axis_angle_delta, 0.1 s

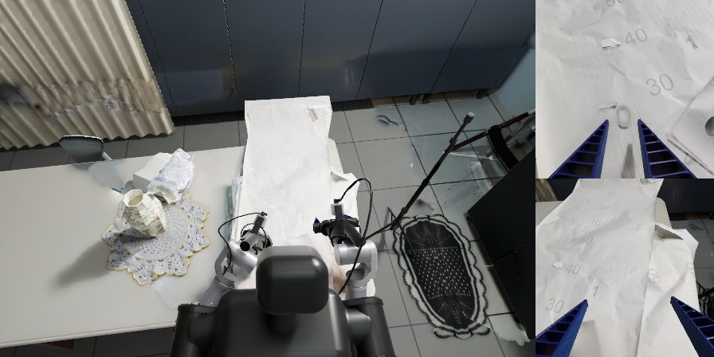R 441 -215 142, 80 13 -59, 14 -99 -3, 103. L 419 49 41, 62 -28 -73, -42 -91 -1, 38. Camera -132 12 1323, 54 1 -84, -2 -100 -3

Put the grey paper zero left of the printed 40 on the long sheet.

left position: 0.7 -0.4 -1.5; rotation: 0.50 0.56 -0.66 0.2; gripper: 3.7
